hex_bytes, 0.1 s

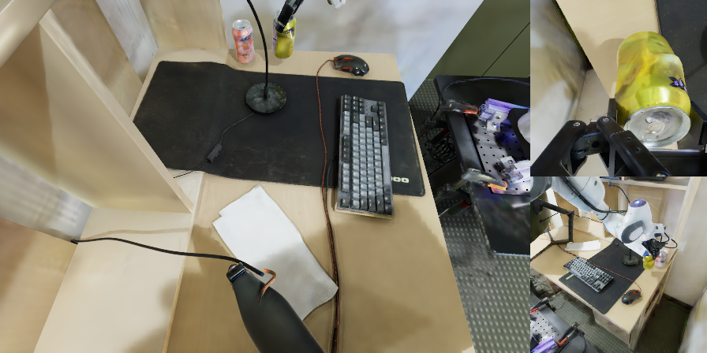R 50 433 724, -36 92 17, -41 0 -91, 63. Camera 586, -1 88 47, 100 1 0

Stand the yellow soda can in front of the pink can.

7FF7DA87E800800800481
